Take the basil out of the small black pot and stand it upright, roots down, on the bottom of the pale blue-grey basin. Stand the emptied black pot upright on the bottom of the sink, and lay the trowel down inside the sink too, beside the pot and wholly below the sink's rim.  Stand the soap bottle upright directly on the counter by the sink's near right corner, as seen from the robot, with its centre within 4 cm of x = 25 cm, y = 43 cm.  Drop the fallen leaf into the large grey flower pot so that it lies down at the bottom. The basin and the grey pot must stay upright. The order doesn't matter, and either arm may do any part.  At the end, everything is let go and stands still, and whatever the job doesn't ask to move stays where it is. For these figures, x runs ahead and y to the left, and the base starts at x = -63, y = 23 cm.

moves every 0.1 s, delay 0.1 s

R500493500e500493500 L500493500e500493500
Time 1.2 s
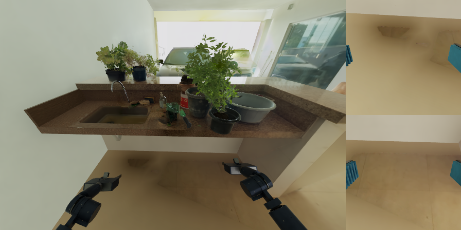C531 R607681376500566575600500500092e615642249 L400694360499564577600498503091e396646231 E500530

R499487499e500486499 L501486500e500486499
R499483499e500482499 L501482500e500482499
R500482499e500482499 L500482500e500482500
R500482499e500483499 L500482500e500482500
R500483499e500483499 L501482500e500483499
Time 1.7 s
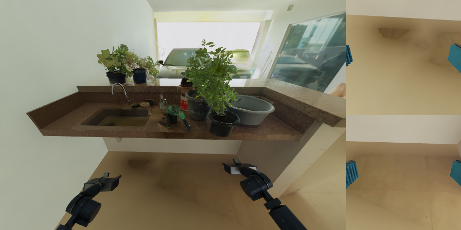C530 R607675384499566575600500502092e617636257 L400688365498564576600498505091e399640236 E500530

R500483499e500482499 L501482500e500482500
R500483499e500482499 L500482500e500482499
R500482499e500482500 L500482500e500482500
R499482499e500483500 L501483500e499483500
R499482500e500482500 L501482500e499482500
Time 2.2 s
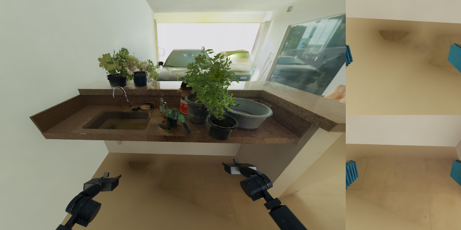C530 R602676378500566575600500500092e610638251 L395689363499564577600498503091e391641234 E500530

R500483500e500482500 L500482500e500482499
R500482500e500482500 L500482500e500482499
R500482500e500482500 L501482500e500483499
R500486499e500485500 L501485500e500485499
R500493499e500492499 L501492500e500492499
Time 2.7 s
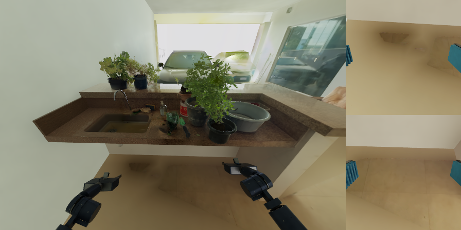C531 R603679377500566575600500500092e610641251 L396691362499564577600498503091e392644233 E500530

R500498500e500498500 L500498500e500498499
Re500500500 Le500500499
Re501500500 Le500500499
Re501500500 Le500500500
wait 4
R490491497501499500500 L508487500500500499500
R481483494503498501500 L515474500500500498500
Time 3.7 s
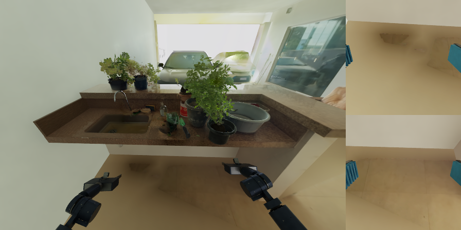C530 R597674379499566575600500501092e606636252 L391686362499564577600498504091e388639233 E500530

R468474490504497501500e504500492 L523461500500500496500
R459467487505497501500e505499493 L528451500499500495500
R455463486506495500500 L530447500500500495500
R454463486506495500500 L531446500500499495500
R454463486506496501500 L532446499499499495500
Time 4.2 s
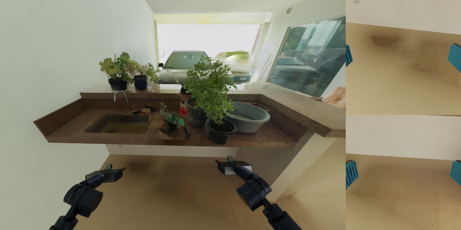C530 R578657373494558581600501508092e604636248 L405663361503565576599490504091e395639239 E500530

R454463486506496501500e491499502 L532446499500500495500
R453462486505496501500e492498505 L531446496500500495500
R453461486506495501500 L531446494500500495500
R454461486506496501495 L532446492500500495488
R454463486506496501495 L531447489499499495488
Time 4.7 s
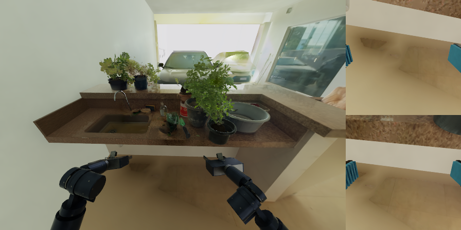C530 R552637365486549586599501516090e595636248 L422634359509565576598481504087e410635256 E500530

R453461486506496501500 L532446487500500495487
R453461486506496501500 L531446486500500495489e520474538
R453461486506495501500e476493510 L530447485500499495487e516471539
R454461486506496501500e477492512 L529448484500500496489
R455461487506496501500 L524458487500500496491
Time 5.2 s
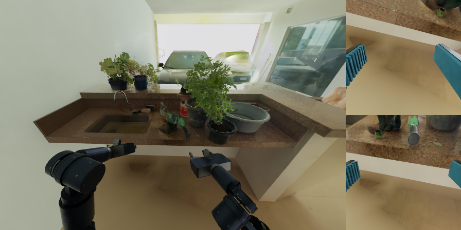C530 R527617356478539589597501524088e580634251 L439605352514564575596472506063e424622274 E500530

R453460486506495502500 L518467491500500497493e511475521
R455462486506496502495 L509484496e497488516
R455463486506496501495 L502495499
R465470489505497501500e485486519
R475478493503498501500e494488522
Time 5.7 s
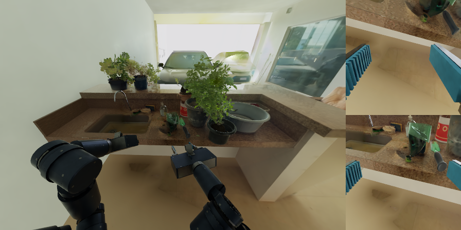C530 R503597349470528591595500531084e566628256 L445594348517564575595468506055e429612282 E500530

R488488497 Le491501504
R497497499 Le491501504
hold
hold
hold
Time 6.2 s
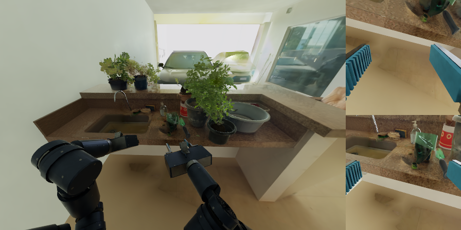C530 R498592348469526591595500532084e564625261 L445594348516564575595469506055e428612283 E500530

hold
B504497498
B509495496
B513492493
B516490492
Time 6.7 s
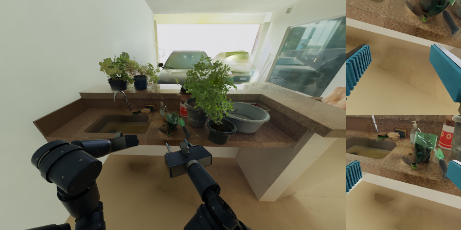C530 R499592348469526591595500532084e565625261 L446594349516564575595469506055e428612284 E500530

B517489491
B517489491
B517488490
B517488490
B517488490
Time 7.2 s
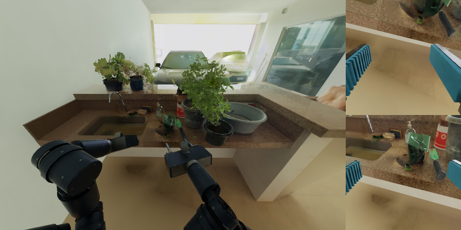C531 R505598349469526591595500533084e571631263 L452600349516564575595469506055e434618285 E500530

B517489490
B517489491
B516489491
B516489491
B516488490
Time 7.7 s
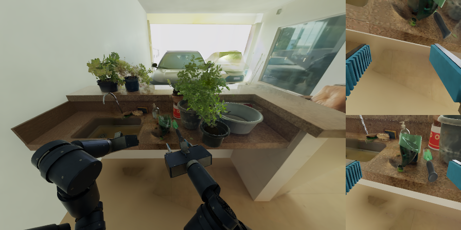C530 R506599351469526591595500532084e572632264 L453602352517564575595469506055e435620287 E500530

B517488490
B517488490
B517489490
B517489491
B517489491
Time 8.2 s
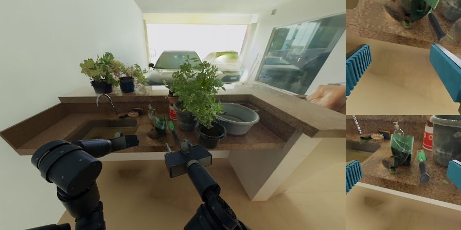C531 R505596346469526592595500532084e571629260 L452598347517564575595469506055e434616283 E500530

B517489490
B517488490
B517488490
B517488490
B517489491
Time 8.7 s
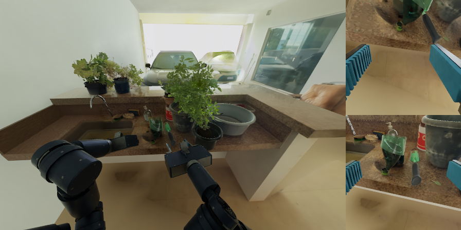C531 R506597348470526592595500532084e572630261 L454599349517564575595469505055e435617284 E500530

B517489491
B517489491
B517489490
B517488490
B517488490
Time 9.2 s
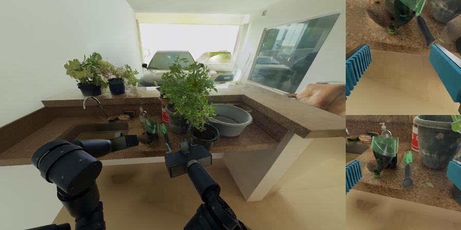C531 R506598348469526591595500532084e571631261 L453600348516564575595469506055e435618284 E500530

B517488490
B517489491
B517489491
B517489491
B517489490
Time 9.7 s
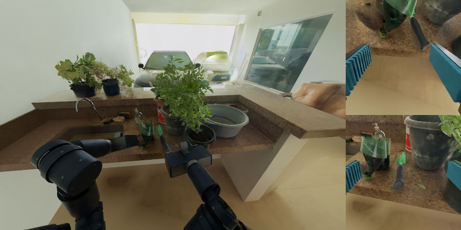C531 R502597350469526591595500532084e569630264 L449599351516564575595469506055e432617286 E500530

B517489490
B517489490
B517488490
B517488491
B517488491
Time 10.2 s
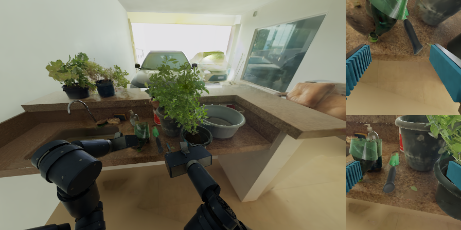C531 R504597350470526592595500531084e568629263 L451599352518564575595469505055e432617287 E500530

B517489490
B517489490
B517489490
B517489490
B517489490
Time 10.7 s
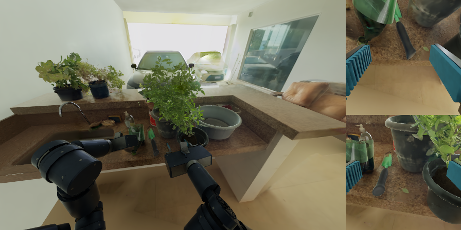C531 R505598347469526591595500532084e571631261 L452600348517564575595469506055e434618284 E500530

B517489491
B517489491
B517488491
B517488490
B517488490
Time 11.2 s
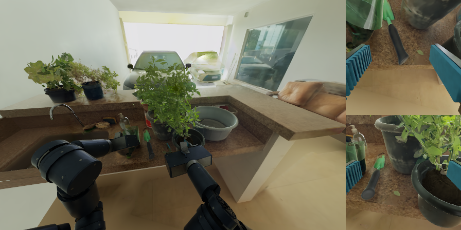C531 R503598350469526591595500533084e569631264 L450600350516564575595469506055e432618286 E500530

B517489490
B517489490
B517489491
B517489491
B517489490
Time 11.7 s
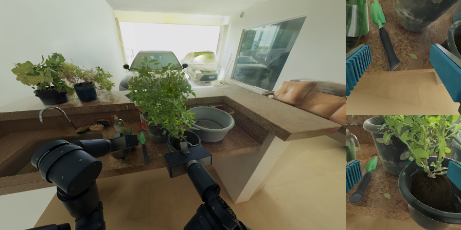C531 R504598347469526591595500532084e570631260 L451600348517564575595469506055e433618283 E500530

B517489490
B517489490
B517489490
B517489491
B517488491
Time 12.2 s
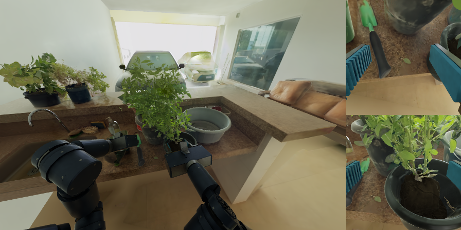C530 R505597350469526592595500532084e571630263 L452599351517564575595469506055e434617286 E500530

B517488491
B517488491
B513491493
B509494495
B505497497
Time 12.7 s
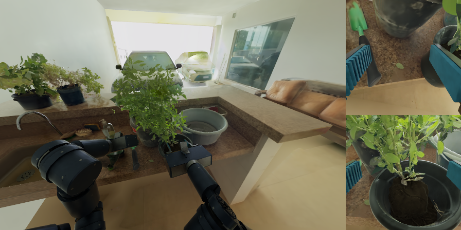C531 R500593349470526592595500531084e566626262 L448595350517564575595469505055e429613285 E500530

hold
hold
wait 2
R495507509
R490514518
R488518524501501499500
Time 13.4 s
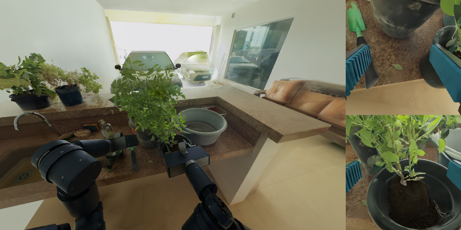C530 R502599352469527591595500532084e570629265 L451599351517564575595469505055e433617287 E500530

R487520528e509493521
R489516526e509491524
R492510524
R493507522
R494506521
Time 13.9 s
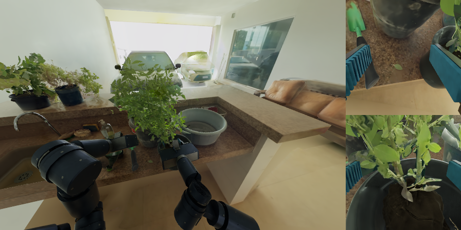C530 R496608366471526592595498531084e573626273 L451599351517564575595469505055e433617287 E500530

R494503517e502489517
R496502513e504490516
R497501511
R497502511
R498501506500501500460
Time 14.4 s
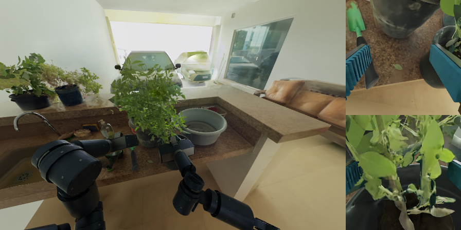C530 R494610375471526592595499531084e573622279 L451599351517564575595469505055e433617287 E500530

R500500501500501500460e502496505
R500499500500500500460e503497505
R500500501500500500460
R500500500500500500461
R500500500500500500461
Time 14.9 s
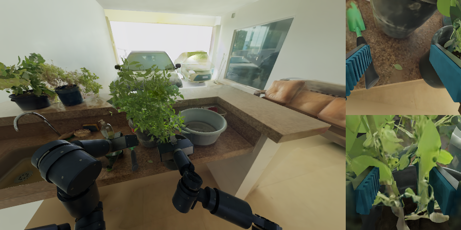C530 R494610376471526592595499530041e573621281 L451599351517564575595469505055e433617287 E500530

R500500500500500500460
R500489500
R500479500
R499476500
R499476500
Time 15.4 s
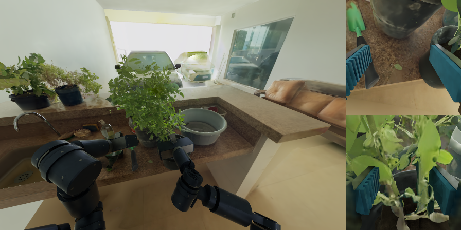C530 R493606375471527592595499530041e573619282 L451599351517564575595469505055e433617287 E500530

R500486500e502490512
R500496500e505494508
hold
hold
hold
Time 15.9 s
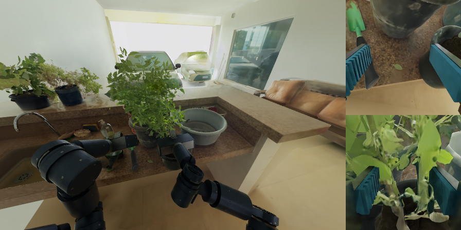C530 R494601376471527592595500530041e572616286 L451599351517564575595469505055e433617287 E500530

R500484500
R501470501
R501457501
R501449501e493468522
R505448506e497466524
R511451512
